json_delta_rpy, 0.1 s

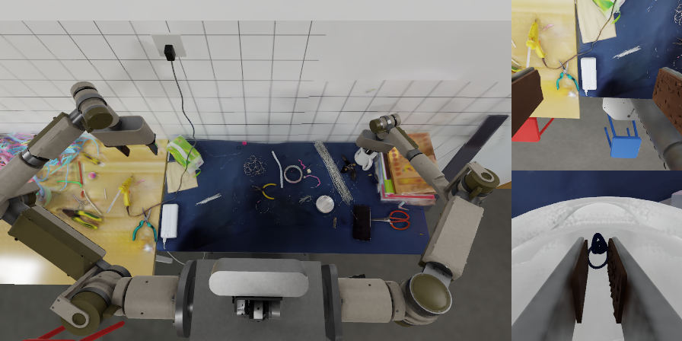R 605 -509 62, 0 0 -100, -26 -97 0, 14. L 420 379 467, 1 -1 -100, 5 -100 1, 84. Camera 42 -3 1260, 37 1 -93, 1 -100 -1

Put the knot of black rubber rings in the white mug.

{"right": {"position": {"x": -0.1, "y": 0.0, "z": -1.1}, "grip": 0.11}}
